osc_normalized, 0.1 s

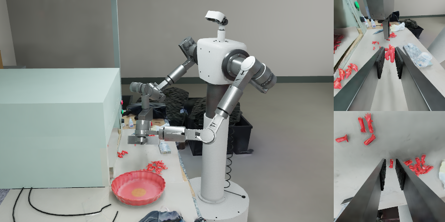R 431 -113 29, 0 0 -100, -56 -83 1, 17. L 488 78 94, -32 -84 -44, -93 37 -2, 18. Camera 953 1673 878, -33 -88 -34, -94 35 0

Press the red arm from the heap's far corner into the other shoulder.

[-0.006, 0.002, 0.005, 0.000, -0.001, -0.020, 0.67, 0.000, 0.000, 0.000, 0.000, 0.000, 0.000, 1.00]
